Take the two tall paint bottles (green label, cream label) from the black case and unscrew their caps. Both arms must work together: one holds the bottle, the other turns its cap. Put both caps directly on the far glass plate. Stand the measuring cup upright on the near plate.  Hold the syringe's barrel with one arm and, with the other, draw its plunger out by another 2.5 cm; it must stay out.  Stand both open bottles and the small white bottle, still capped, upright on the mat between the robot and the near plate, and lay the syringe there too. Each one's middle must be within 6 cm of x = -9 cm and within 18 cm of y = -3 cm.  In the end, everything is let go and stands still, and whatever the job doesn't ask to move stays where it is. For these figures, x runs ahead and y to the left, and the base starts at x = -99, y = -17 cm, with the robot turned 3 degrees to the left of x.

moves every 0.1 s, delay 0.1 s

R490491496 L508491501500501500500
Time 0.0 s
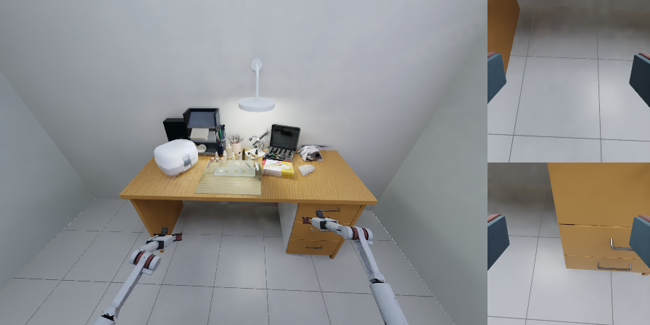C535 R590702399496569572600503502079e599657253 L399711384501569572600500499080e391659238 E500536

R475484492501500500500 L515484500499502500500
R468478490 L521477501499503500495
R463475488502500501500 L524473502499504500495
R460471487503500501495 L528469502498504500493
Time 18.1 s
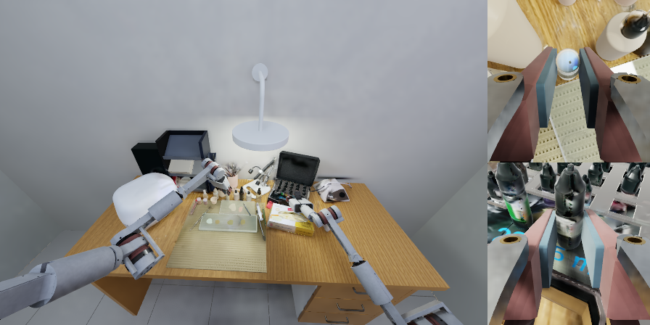C535 R564672416496550587600499505017e611653273 L476671419516590540593500462016e415617316 E500536

R500500500500500500495 L500500500500500500495
R500494500500500500495 L500492500500500500505
R500487500500500500505 L500483500
R500480498 L499478495500506500500
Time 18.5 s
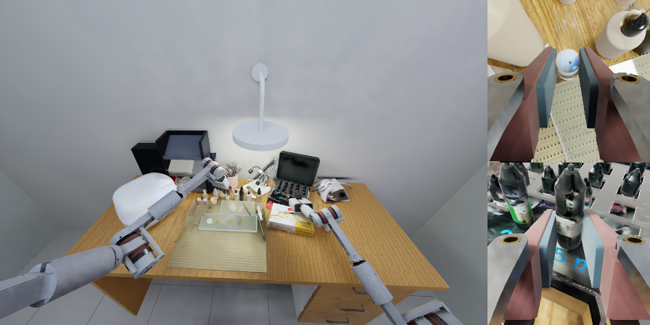C535 R564671416496550586600499505017e611652273 L475669419515591539593501462016e414617317 E500536

R500475496 L498477487500512500500
R500471492 L495476483501514500500
R500468488 L495475482501516500500
R500471489 L495476482500516500500
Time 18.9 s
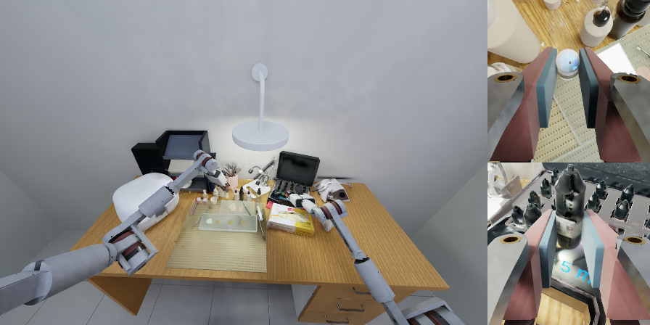C535 R563660413496550586600499505017e611652275 L475659413522591536584501446016e409616317 E500536

R501474490 L495477482500515500500
R501480493 L497480487500511499500
R500485495 L497485491500508500500
R500493497 L498493496500504500500
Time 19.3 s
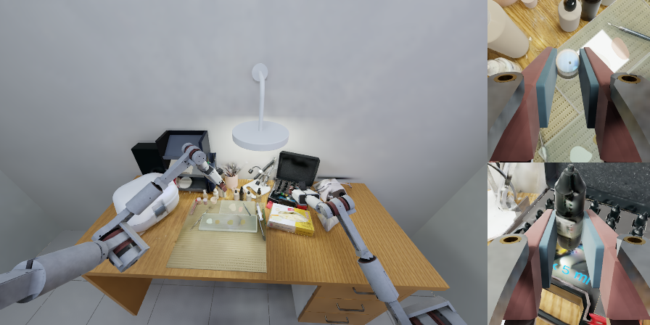C535 R563650409496550586600500505017e611651276 L473650406529591530572500430016e402614318 E500536

R500498499 L499498500
hold
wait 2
R484503499500496499500e499500501
R440512492499485499500e495500503
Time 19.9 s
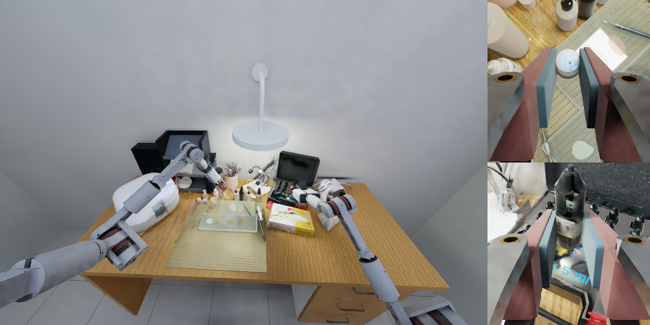C535 R562649408495550587600499506017e611651276 L473649405530591530570500429016e401614318 E500536

R391523477499472499500e490500505
R357530457499464498500e486500507
R345536435499460499500e484499510
R352537417500459500500e484498510
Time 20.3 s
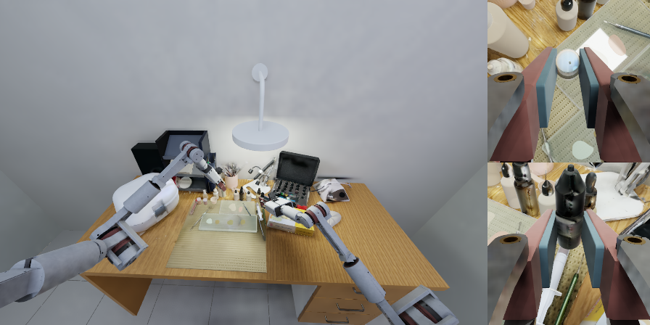C535 R514659394459551576587497549017e607651279 L473649405530591530570500429016e401614318 E500536

R374535409500464501500e485498510
R402531414499470501500e486497510
R433524431499478501500e489497508
R464516459500488500500e494498505
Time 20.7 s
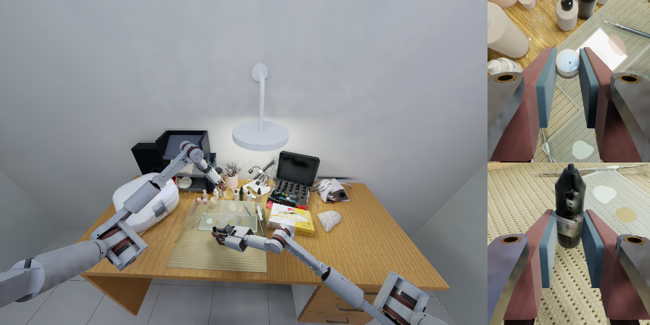C535 R464674356427551545552499586017e601650282 L473649405530591530570500429016e401614318 E500536

R487506484500495500500e497499502
R498501498
hold
hold
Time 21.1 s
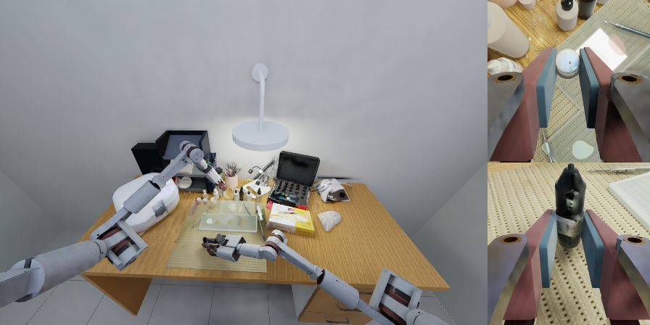C535 R458676349423551539545499589017e600650283 L473649405530591530570500429016e401614318 E500536

hold
L498501498501502500500e496501499
L492505493501508501500e484501498
L484510485501514502500e470500496
L477513477502519503500e458499493
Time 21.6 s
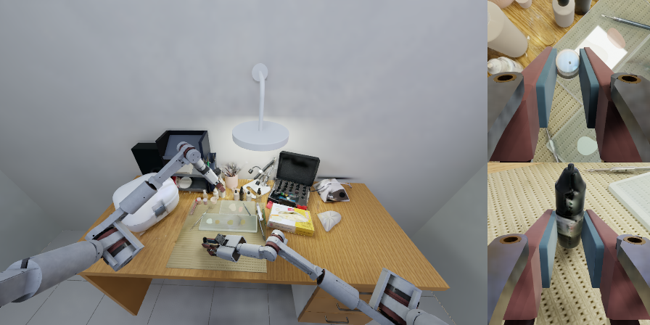C535 R458676349423551539545499589017e600650283 L471649403532590528563502423016e396613317 E500536

L471517467502524504500e449498489
L467520457501527503500e443495485
L465521449500528502500e440491481
L464520442499528502500e440487479
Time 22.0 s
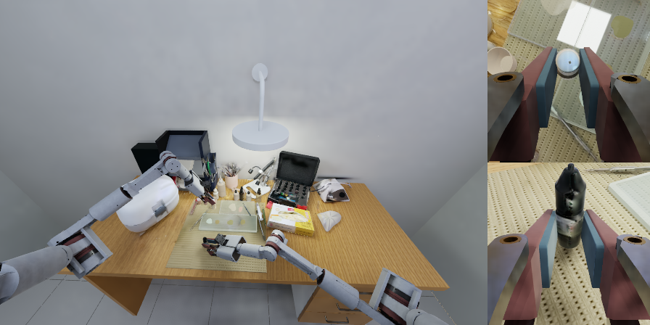C535 R458676349423551539545499589017e600650283 L460656386538591517529506404016e374612312 E500536

L466519439498526501500e446485478
L469515440497523499500e452484478
L472512446497519499500e460484480
L479508458497514499500e472487485
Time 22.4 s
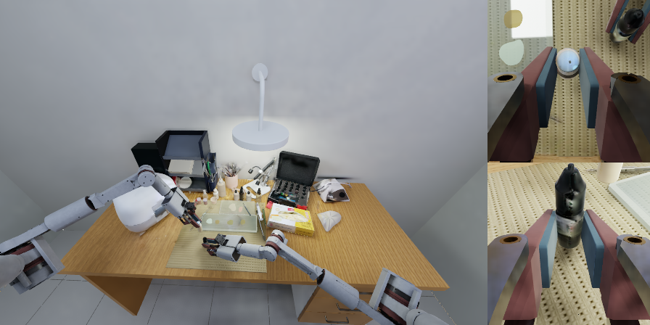C535 R458676349423551539545499589017e600650283 L448663360541591498490503401016e353606303 E500536

L488504475498507500500e484492491
L496501492e495497497
L499501498
hold
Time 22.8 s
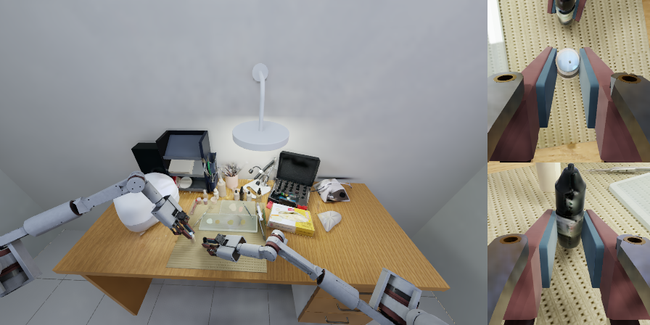C535 R458676349423551539545499589017e600650283 L444665351541591492480501402016e346603299 E500536

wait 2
R500501500 L500502500
R500503500 L500505500
R500504500 L500507500
R501504500e495505490 L500507500e505513496
R501504500e494506488 L500507500e506515495
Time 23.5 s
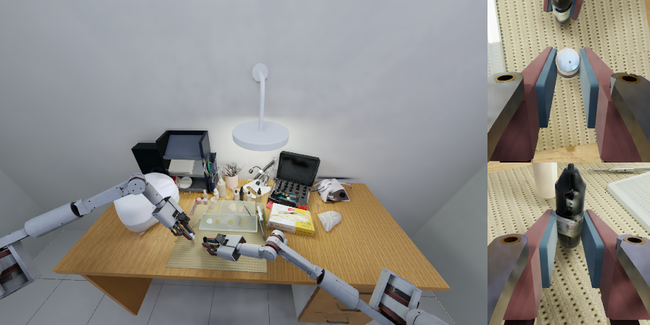C535 R458677350423550539545499589017e600650283 L444667351541591492480501402016e346604298 E500536

R500504500 L501507499
R500502500 L500503500500500500516
L500501500500500500516
L500500500500500500512
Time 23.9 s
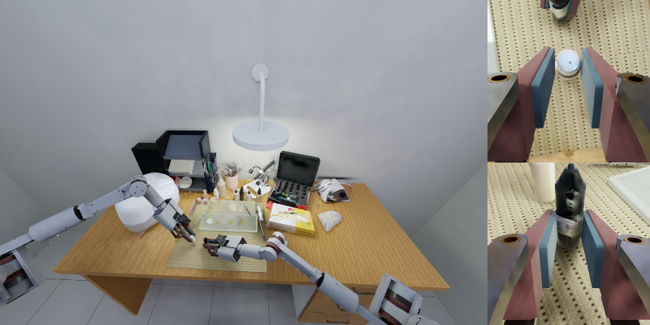C535 R458678350423551539545499589017e599651280 L444669350541591492480500402024e348608297 E500536

hold
hold
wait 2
L501495500500503501500
L503489499501505502500
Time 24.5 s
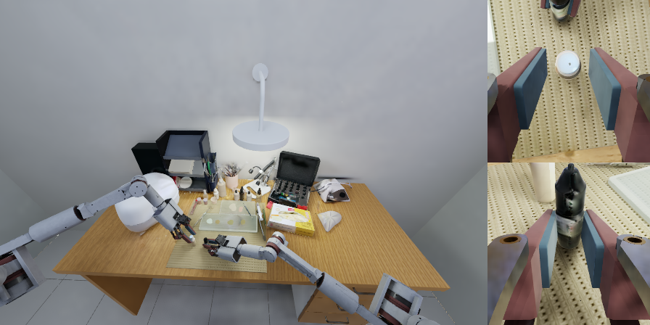C535 R458678350423551539545499589017e599651280 L444669350541591491479500402030e348608297 E500536

L503491500502503501500
Re495503494 L506494500503506503500e513504508
Re495503493 L509494499504511506500e521505514
L513493499504512506500
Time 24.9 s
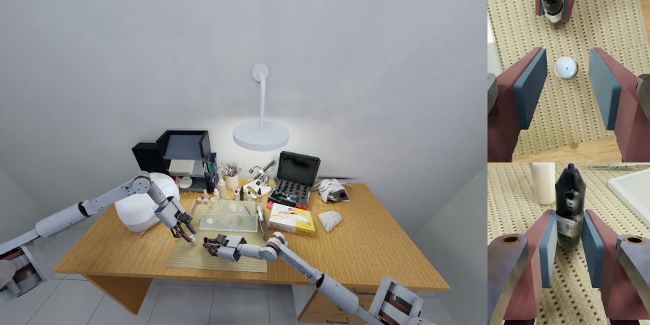C535 R458678350423550539545499589017e598652279 L445666350535593491470502405030e352607301 E500536

L512493499504512507500
L511493498505513507500
L512492498505513506500e528509512
L507495500502507503500e522516504
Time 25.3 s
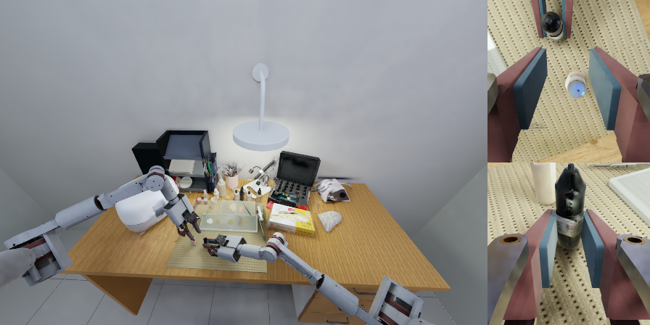C535 R458678350423550539545499589017e598652279 L449663349523597492452504412030e360606309 E500536

L510496499502506502500
L509495499503509505500
L507496499502508504500e520507506
Re496502495 L506496499503507504500e521512502
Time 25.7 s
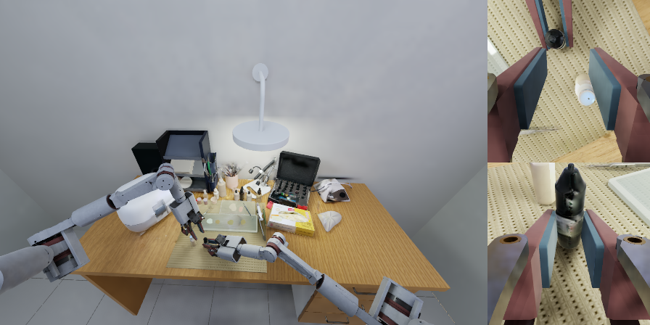C535 R458678350423550539545499589017e598652278 L453661349516598493442504419030e369608312 E500536

Re496502495 L509496498503508504500
L508496499502508503500
L504497500502504502500e515509500
L504500500502505503500e519514498
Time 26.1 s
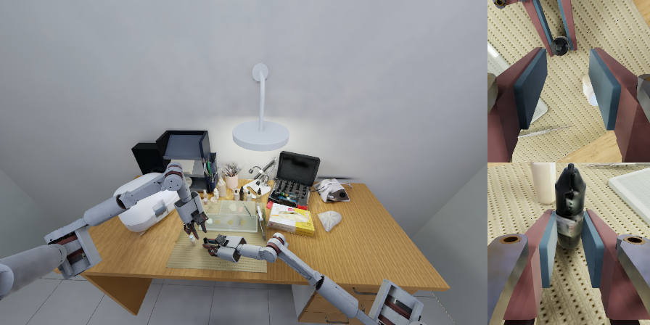C535 R458678349423550539545499589017e597652277 L455659349510599495433503425030e376610314 E500536

L507502498502508504500
L506501499502506503500
L502502500501504502500
L500504500501503501500e512515493
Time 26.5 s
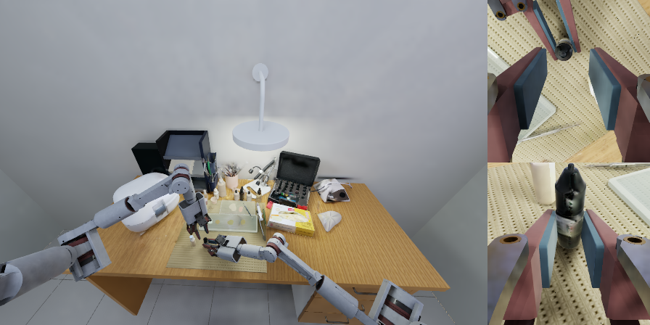C535 R458678350423550539545499589017e597653277 L457660348505600497427502432030e382614314 E500536

L500504500e514520491
L503505498500501500500
L501505499501502501500
L500504500501502501500
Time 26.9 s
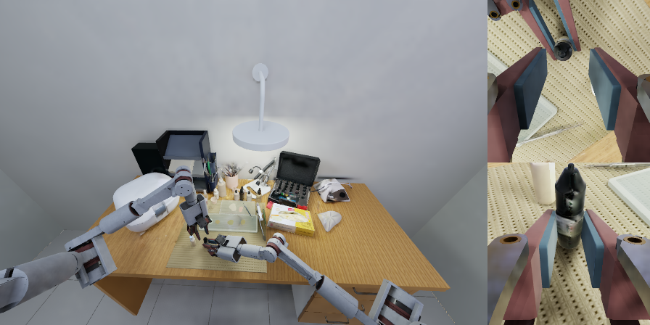C535 R458678350423550539545499589017e597653277 L457662349504600498425502434030e385618312 E500536

L500504500500502501500e510511494
L500504500501502501500e513514493
L502505499501502501500
L500505499
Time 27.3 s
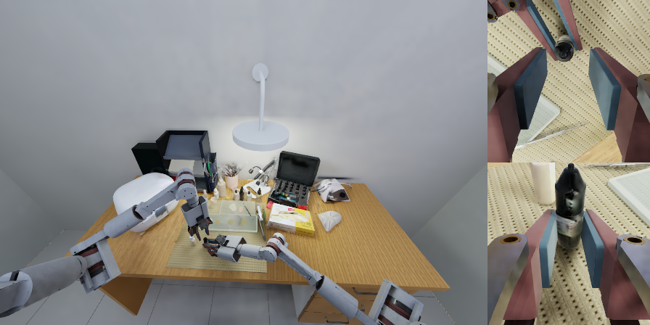C535 R458678350423550539545499589017e597653277 L457663349502600500423501436030e388621311 E500536

L500504500500502501500
L500503500e509509495
Le508509495
L502501499
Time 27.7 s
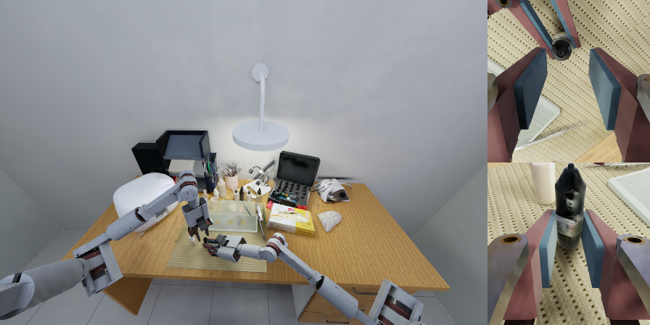C535 R458678350423550539545499589017e597653277 L457665349500600500421500438030e390623310 E500536

hold
hold
L501502501
L503505502
L503506501
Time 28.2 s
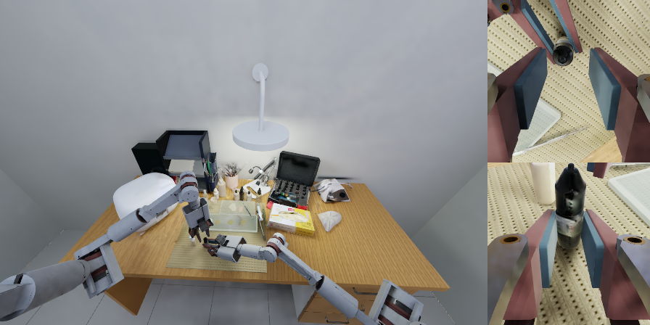C535 R458678350423550539545499589017e597653277 L457666349501600500421500438030e391624309 E500536

L502506501e507509494
L501507501e508510493
L501508499
L500507500500500500496
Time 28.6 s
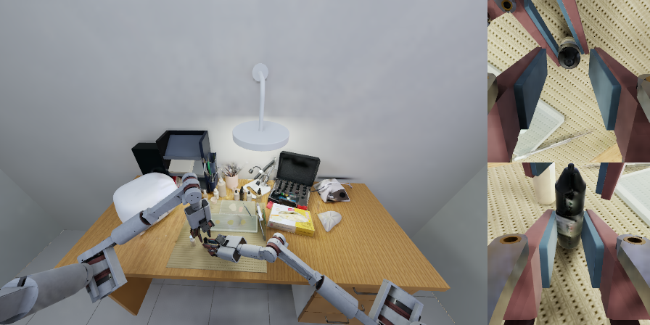C535 R458678350423550539545499589017e597653277 L458668349500600500421501438030e393626308 E500536

L500507500
L499504500
L499501500500500500490e505506496
L500500500500500500495e506506496
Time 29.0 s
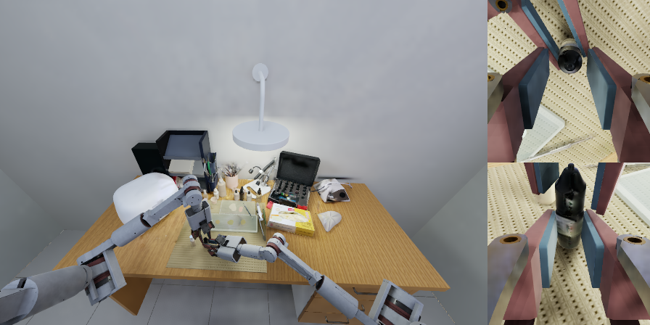C535 R458678350423550539545499589017e597653277 L458670350500600500421501438026e393628307 E500536

L501500499500500500490
L500500500500500500490
L500501500500500500491
L500500500500500500492
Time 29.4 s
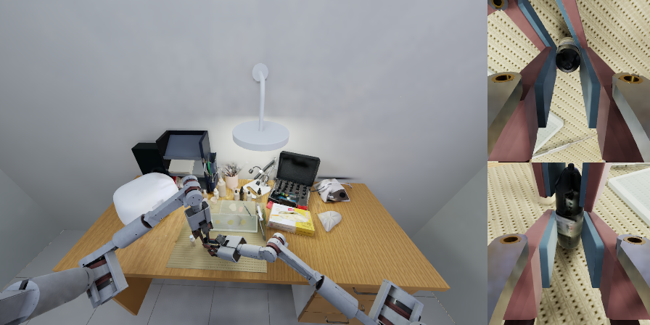C535 R458678350423550539545499589017e597653277 L458671350500600500421500438017e394629306 E500536

L500500500500500500495
L500500500500500500495
L500500500500481500505
L500500500500462500500
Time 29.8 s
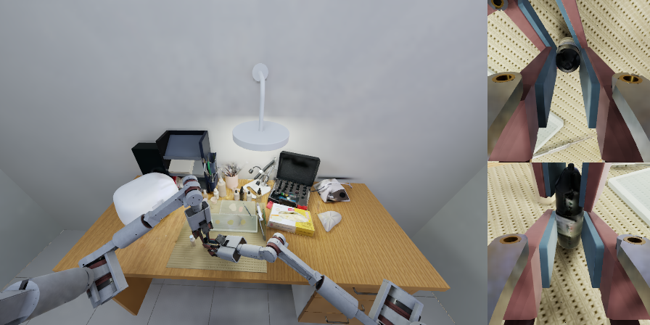C535 R458678350423550539545499589017e597653277 L458671350500600500426500433016e395630305 E500536

L502500499500455500500
L502500499500451500500
L503500499500450499500
L503500499500450499500e524512486
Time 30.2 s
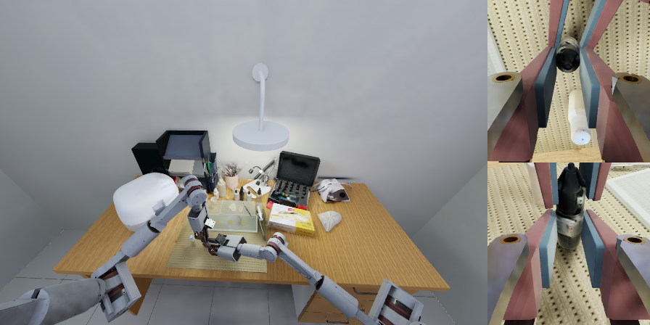C535 R458678350423550540545499589017e597653277 L458670350500600501488501401016e405636299 E500536

L502500498499454499500e521509489
L500499499499458499500
L502498500500470499500
L502497499500481500500
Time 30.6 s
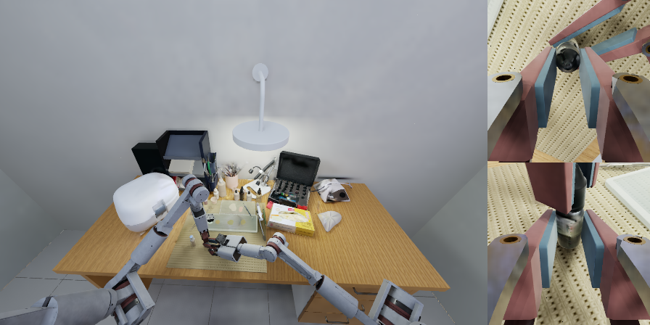C535 R458678350423550540545499589017e597653277 L458670350500600500553500415016e414640294 E500536

L501495499500482500500e505499501
L501493500500482500500e503498502
L499492500500491500500
L501492500
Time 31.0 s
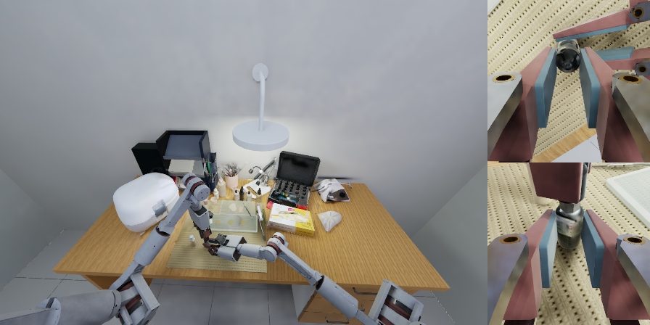C535 R458678350423550540545499589017e597653277 L458668349500600500574500433017e418640294 E500536

L500492501
L500492500e494494508
L500495500e493496507
L499498501
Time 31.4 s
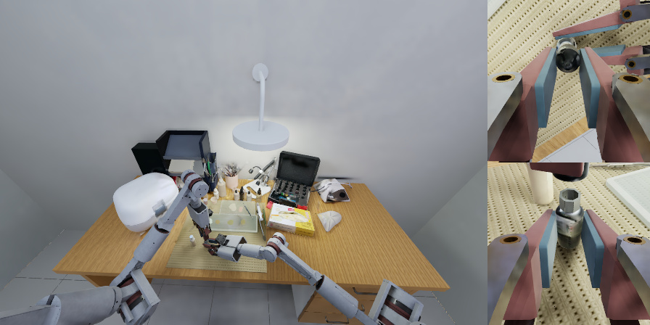C535 R458678350423550540545499589017e597653277 L458665349500600500574500433017e418639296 E500536

hold
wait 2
L501501503e501499502
L506502510500504500500e503495506
L511503519500509500500e506490511
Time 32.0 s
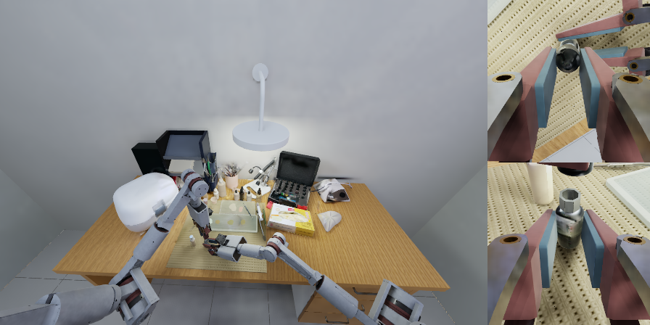C535 R458678350423550540545499589017e597653277 L459665351500600500573500432017e417638297 E500536

L516504528500512500500e510485516
L520505534500514500500e512480520
L521506538499516500500e513476522
L520507540499518500500e515473523
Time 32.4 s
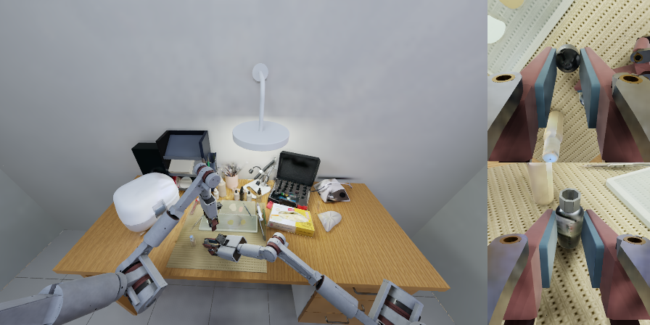C535 R458678350423550540545499589017e597653277 L466667364500600500558500418017e421631304 E500536

L520506541500519500500e515471522
L518506540500519500500e516469522
L515505537500519500500e515469520
L512505534500518501500e514469518
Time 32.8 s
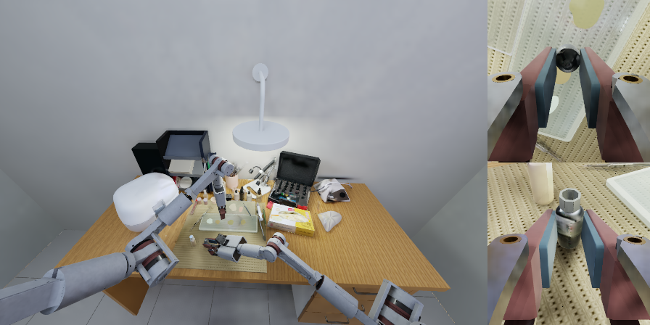C535 R458678350423550540545499589017e597653277 L474671381501600500531499405017e427619313 E500536

L510504530501516500500e513471515
L506503524501514500500e511475512
L504503518500511501500e510478509
L503501513500508500500e508482507
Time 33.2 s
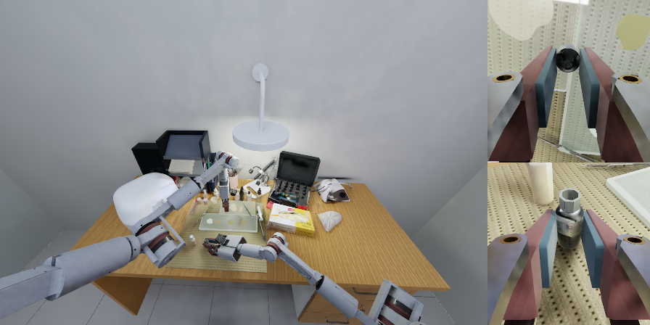C535 R458678350423550540545499589017e597653277 L477673393500600500507500400016e432608319 E500536

L501501507500505500500e504491504
L501500502e502496501
hold
hold
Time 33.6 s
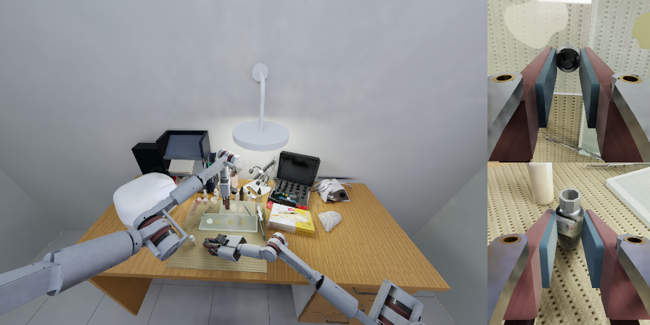C535 R458678350423550540545499589017e597653277 L478673396500600500500500400016e434603321 E500536

hold
hold
R500500500500500500520 L500503501
R500500500500500500520 L500506501
R500500500500500500514 L500507500
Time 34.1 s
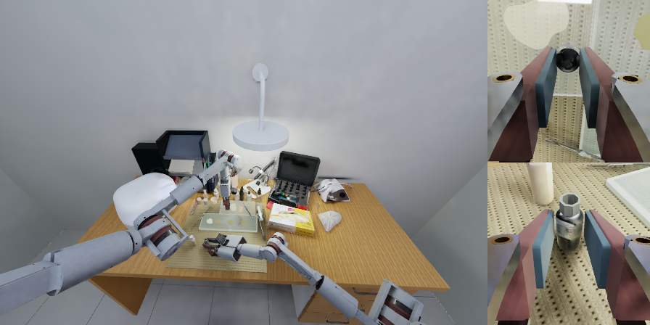C535 R458678350423550540545499589028e597653277 L478674396500600500501500400016e434603321 E500536

L500507500e492498504
L500506500e490496505
L497506501
L499504500500500500514
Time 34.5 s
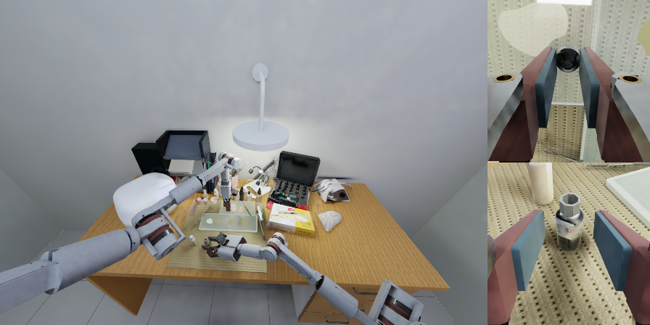C535 R458678350423550540545499589036e597653277 L479677396500600500500500400016e432602322 E500536

L500501499500500500513
L500500500500500500510
hold
hold
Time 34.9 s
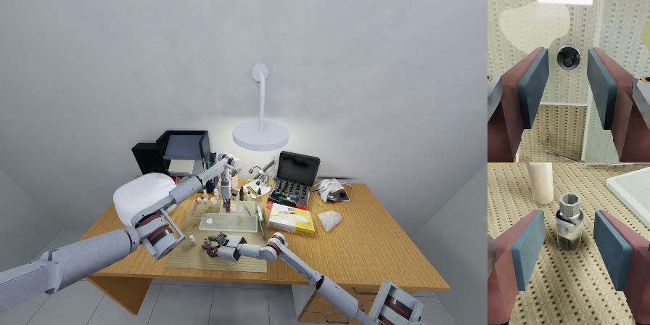C535 R458678350423550539545499589036e597653277 L478677396500600501500501400028e432602322 E500536

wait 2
R506492496 L500494500
R514485493 L500489500
R512485496500500500505 L500490499
R510488500500500500505 L499493498500501500500e488495505
R509489501 L498494498500502500500e486495506
